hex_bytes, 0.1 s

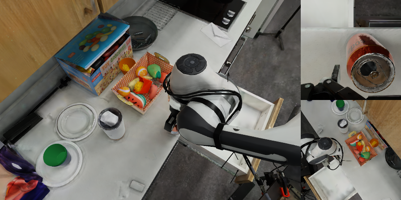R 101 703 267, 2 100 -2, -54 -1 -84, 88. Camera 1004, 0 89 45, 100 0 0

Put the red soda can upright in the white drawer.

7FC8007FE800800800004
